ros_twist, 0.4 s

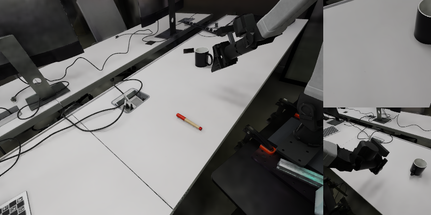R 413 -92 117, 80 8 -60, -2 -99 -16, 43. Camera -26 458 527, 66 -34 -67, -57 -81 -14

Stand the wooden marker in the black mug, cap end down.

twist: {linear: {x: -0.058, y: 0.095, z: -0.005}, angular: {x: -0.03, y: 0.13, z: 0.03}}
gripper: {position: 0.043}
